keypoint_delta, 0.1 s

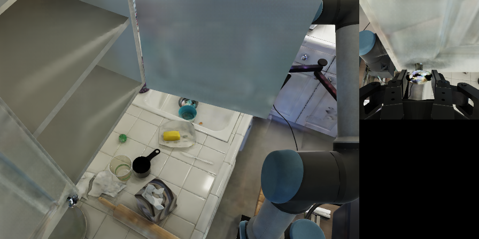R 232 743 540, -19 77 -61, -95 1 31, 32. Camera 1263, 0 85 53, 100 0 0

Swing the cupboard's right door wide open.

R499499503470500510531500490
